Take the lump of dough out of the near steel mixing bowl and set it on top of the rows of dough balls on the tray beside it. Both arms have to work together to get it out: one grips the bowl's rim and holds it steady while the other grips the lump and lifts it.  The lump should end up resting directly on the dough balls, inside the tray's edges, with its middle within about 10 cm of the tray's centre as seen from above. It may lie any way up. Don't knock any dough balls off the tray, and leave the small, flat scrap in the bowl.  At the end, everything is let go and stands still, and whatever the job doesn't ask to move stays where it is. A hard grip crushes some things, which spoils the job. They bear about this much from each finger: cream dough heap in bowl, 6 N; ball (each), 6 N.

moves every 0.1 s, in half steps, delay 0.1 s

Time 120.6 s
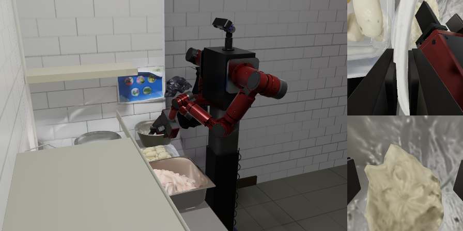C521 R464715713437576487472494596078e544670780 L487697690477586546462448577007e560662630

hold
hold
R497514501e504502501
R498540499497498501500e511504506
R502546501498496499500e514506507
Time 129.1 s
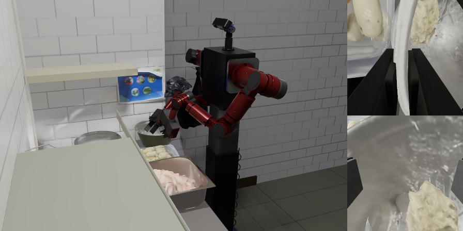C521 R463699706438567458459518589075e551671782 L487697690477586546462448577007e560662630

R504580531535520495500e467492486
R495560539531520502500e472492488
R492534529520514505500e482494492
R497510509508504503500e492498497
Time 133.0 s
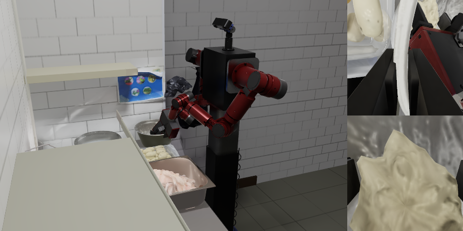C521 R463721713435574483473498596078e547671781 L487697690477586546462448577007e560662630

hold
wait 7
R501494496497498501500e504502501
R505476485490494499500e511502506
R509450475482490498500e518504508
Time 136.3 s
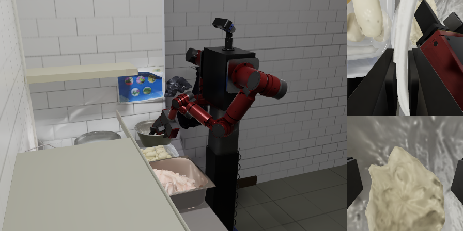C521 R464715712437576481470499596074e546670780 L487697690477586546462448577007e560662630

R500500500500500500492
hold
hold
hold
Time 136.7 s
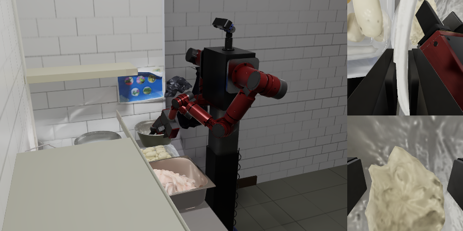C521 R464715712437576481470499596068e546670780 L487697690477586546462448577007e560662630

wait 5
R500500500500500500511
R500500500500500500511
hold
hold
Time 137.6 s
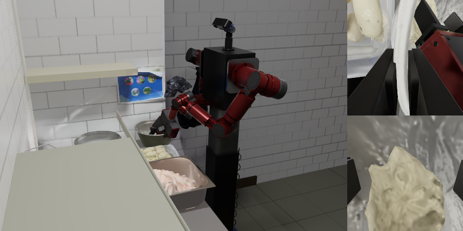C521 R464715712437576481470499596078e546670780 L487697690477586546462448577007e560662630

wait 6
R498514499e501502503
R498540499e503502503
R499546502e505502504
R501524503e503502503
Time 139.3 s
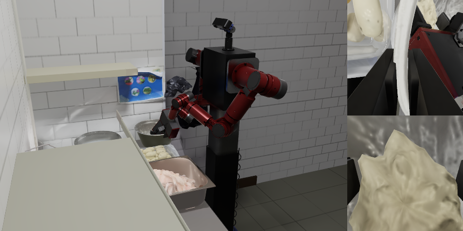C521 R464722712437575482471498596078e547670780 L487697690477586546462448577007e560662630

R496502505e496500499
hold
hold
hold
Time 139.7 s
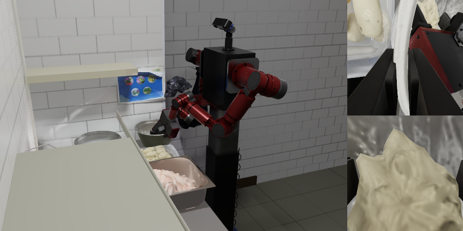C521 R463722713436575484470495595078e546670780 L487697690477586546462448577007e560662630

hold
R500498500e500500500
R500496500e498500499
R500496500e498500499
Re498500499
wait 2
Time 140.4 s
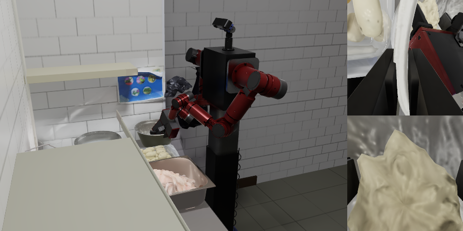C521 R463721713436575484471495595078e546670780 L487697690477586546462448577007e560662630

hold
hold
R500500500502500501495
R500500500502500501495
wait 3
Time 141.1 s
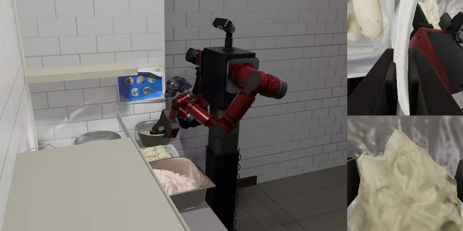C521 R463721713436575485471494595076e546670780 L487697690477586546462448577007e560662630

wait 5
R500498500e500500500
R500496500e498500499
R500494500e498500499
Re498500499
hold
hold
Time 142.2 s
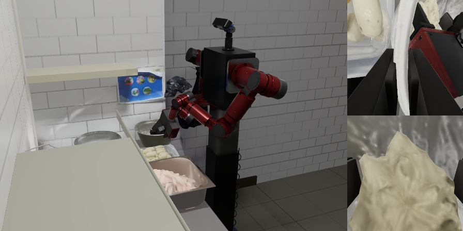C521 R463721713436575485471494595075e546670780 L487697690477586546462448577007e560662630

hold
hold
R500500500502500501504
hold
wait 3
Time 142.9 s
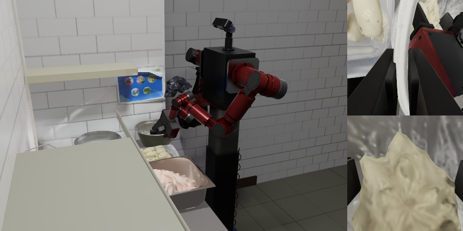C521 R463721713436575485471493595078e545670780 L487697690477586546462448577007e560662630

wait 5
R500488500e500500500
R500466500e500500500
R501462498e500500500
R499480497e500500500
R498494499
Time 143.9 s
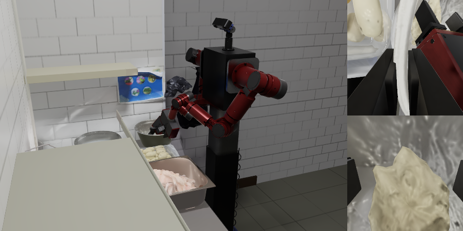C521 R463715713436575486471493595078e545670780 L487697690477586547462448577007e560662630

hold
hold
hold
R500500500498500499488
R500500500498500499488
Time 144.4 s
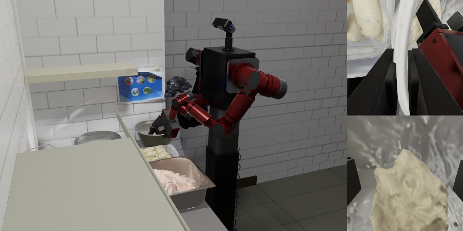C521 R463715713436575486471493595078e545670780 L487697690477586546462448577007e560662630

R502502501500500500495
hold
hold
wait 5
R500500500500500500511
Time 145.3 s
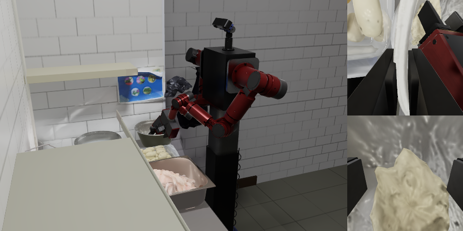C521 R463715713436575485471494595067e545670780 L487697690477586546462448577007e560662630

R500500500500500500511
hold
hold
hold
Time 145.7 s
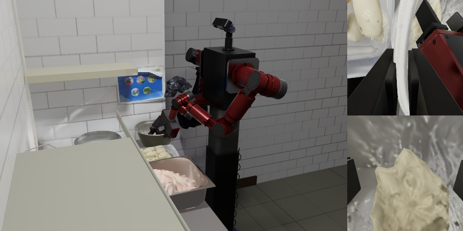C521 R463715713436575485471494595078e546670780 L487697690477586547462448577007e560662630

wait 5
R499512504496500499500e505502504
R498536512491502495500e514506509
R499542516492504493500e516506508
R500524511498504495500e508502503
R503506503
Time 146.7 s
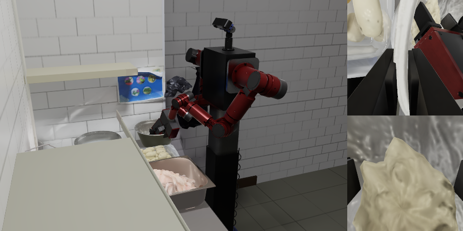C521 R463720715437576482472499596078e547671781 L487697690477586547462448577007e560662630

hold
hold
hold
R502502494497498501500e501502503
R505506487494498500500e503502503
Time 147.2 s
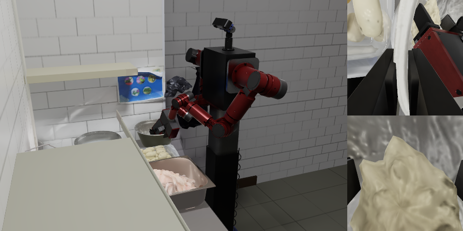C521 R463721715438576482472500596078e548671781 L487697690477586547462448577007e560662630

R504508489494500500500e502500501
R501506496e503500499
hold
hold
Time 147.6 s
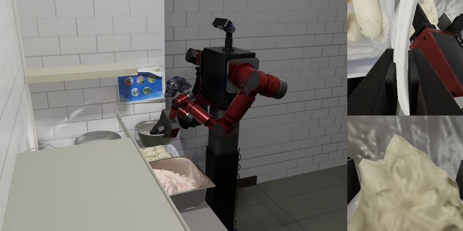C521 R463722713438576479472503596078e548671782 L487697690477586547462448577007e560662630

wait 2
R502500501502500501500e499498497
R501502504506500502500e497498497
R501502504508500503500e494498498
Re496500499
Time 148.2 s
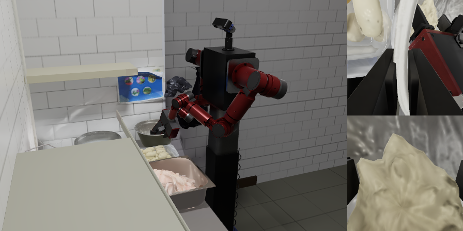C521 R464722714437576481472500596078e548671781 L487697690477586547462448577007e560662630

hold
hold
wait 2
R499500502500500500495
R499500502500500500495
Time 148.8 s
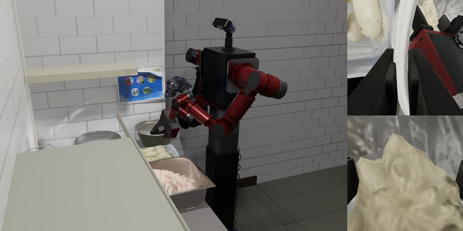C521 R464722714437576482472499596078e548671781 L487697690477586547462448577007e560662630

R500500500
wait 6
R500498500e500500500
R500494500e500500500
R500492500e501500498
R500494500e500500500
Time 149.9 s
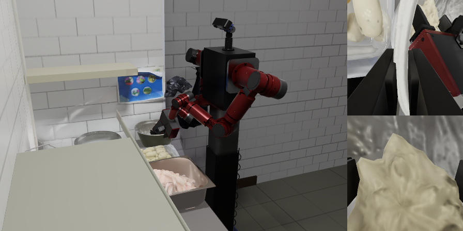C521 R464722714437576482472499596076e548671781 L487697690477586547462448577007e560662630

hold
hold
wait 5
R501500498504500501500e494498498
R501498498511500504500e486496493
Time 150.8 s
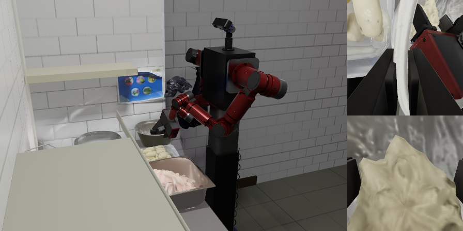C521 R464721714437576483472498596075e548671781 L487697690477586547462448577007e560662630

R498494499511500504500e484494490
R498496499506500502500e491496495
hold
hold
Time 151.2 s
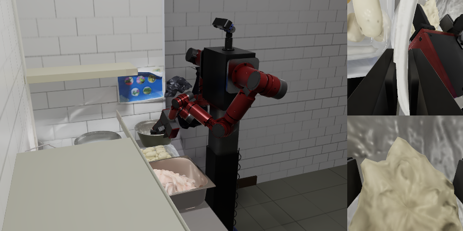C521 R464720714436575487472493596075e546670780 L487697690477586547462448577007e560662630

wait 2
R501500498504492501500e502500501
R498502495508478503500e511504506
R494504494509468503500e516506508
R494504498508476503500e513504506
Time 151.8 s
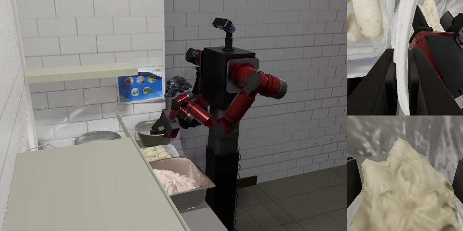C521 R463721713436575482461488591075e547671781 L487697690477586547462448577007e560662630

R499504502504492501500e508502503
hold
hold
hold
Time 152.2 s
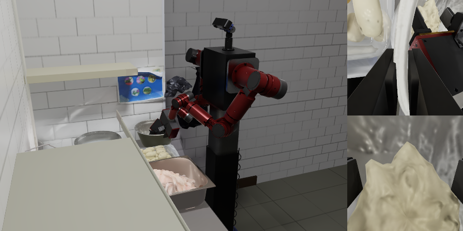C521 R463721713437575480455486588075e548671781 L487697690477586547462448577007e560662630

hold
R500500500500500500504
hold
hold
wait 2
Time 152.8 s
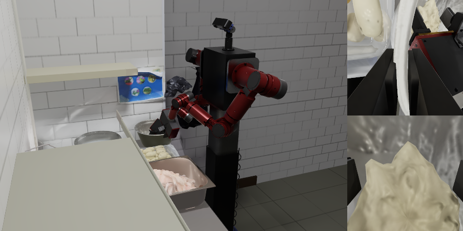C521 R463721713437575480455486588078e548671781 L487697690477586547462448577007e560662630

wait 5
R503500503499506496500e494498498
R509502510499522491500e481496493
R507500511498526493500e478494490
R501496504501510498500e489496496
hold
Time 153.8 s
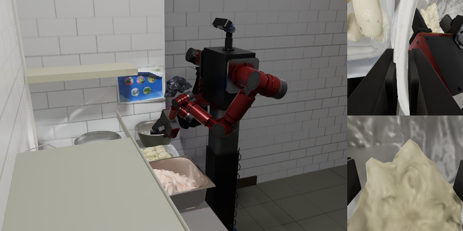C521 R464721715438578487466488593078e545670780 L487697690477586547462448577007e560662630

hold
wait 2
R504492501499500496500e500500500
R518474504496498486500e504502501
R529458502492494480500e505502504
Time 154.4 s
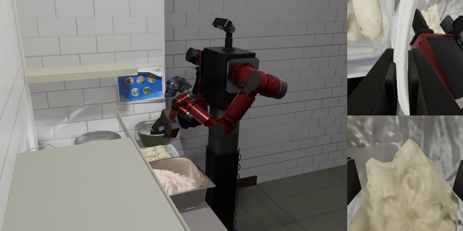C521 R465720715441580487465489593078e545670780 L487697690477586547462448577007e560662630

R526464498493492485500e505502504
R511484500496496494500e504502501
hold
hold
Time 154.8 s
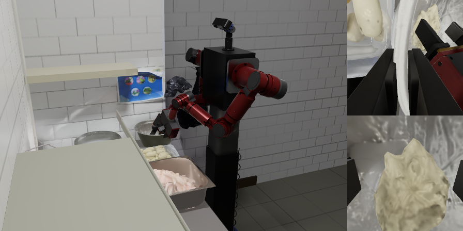C521 R469714715448584482461496592078e546670780 L487697690477586547462448577007e560662630

hold
hold
R500500500500500500493
R500500500500500500493
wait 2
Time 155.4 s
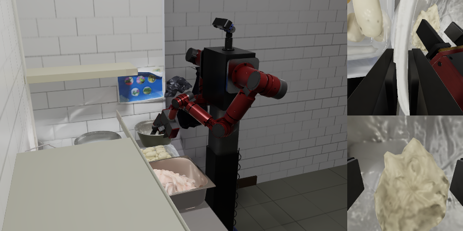C521 R469714715448584482461496592072e546670780 L487697690477586547462448577007e560662630

hold
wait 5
R500500500500500500506
R500500500500500500506
hold
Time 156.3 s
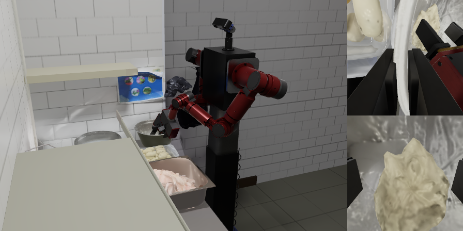C521 R469714715448584482461496592076e546670780 L487697690477586547462448577007e560662630

hold
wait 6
R504510501501502498500e498500499
R512528502503506492500e494498498
R514530503503506492500e494498498
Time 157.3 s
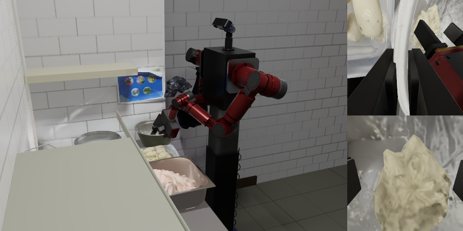C521 R470716715450585483463496593078e546670780 L487697690477586547462448577007e560662630

R506512500e496500499
hold
hold
hold
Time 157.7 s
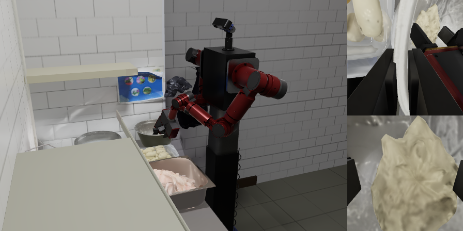C521 R471719715451586485464496593078e545670780 L487697690477586547462448577007e560662630

hold
R492500493496498505500e506502502
R478498478485496514500e521504507
R473496469476494519500e534508512
R482498479482494515500e530506512
